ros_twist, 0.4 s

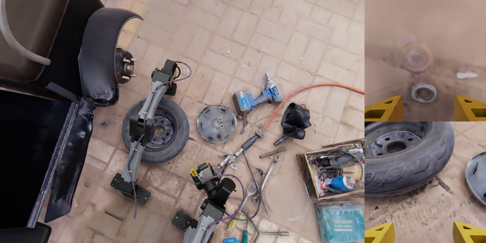R 252 -58 152, 45 75 -48, 85 -52 -2, 42. L 523 275 28, 9 3 -100, 31 -95 0, 36. Camera 197 -24 1295, 17 12 -98, 50 -86 -1

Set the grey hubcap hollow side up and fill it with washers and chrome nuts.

right_twist: {linear: {x: 0.000, y: 0.000, z: 0.000}, angular: {x: 0.00, y: 0.00, z: 0.00}}
right_gripper: {position: 0.043}
left_twist: {linear: {x: -0.001, y: -0.001, z: -0.018}, angular: {x: 0.00, y: 0.01, z: 0.00}}
left_gripper: {position: 0.038}
